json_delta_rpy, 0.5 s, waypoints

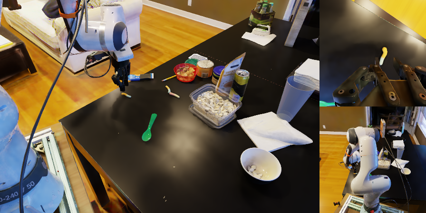R 409 357 58, 0 0 -100, 75 66 0, 35. Camera 149 -391 623, 38 64 -67, 85 -52 -1

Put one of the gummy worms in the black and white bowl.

{"arm": {"position": {"x": 2.4, "y": -1.0, "z": -51.9}, "rotation": {"roll": 0.0, "pitch": 0.1, "yaw": 0.1}, "grip": 0.41}}
